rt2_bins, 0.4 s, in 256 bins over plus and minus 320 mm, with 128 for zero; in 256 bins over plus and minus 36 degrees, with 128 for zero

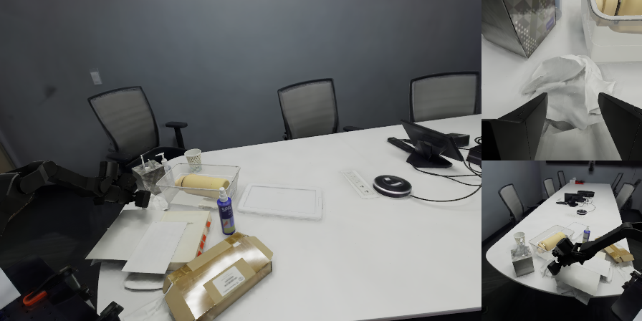R 555 279 90, 69 16 -71, 23 -97 1, 48. Camera 125 -539 639, 73 51 -46, 53 -84 -10

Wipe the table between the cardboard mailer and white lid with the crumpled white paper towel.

0 132 128 124 128 128 128 113
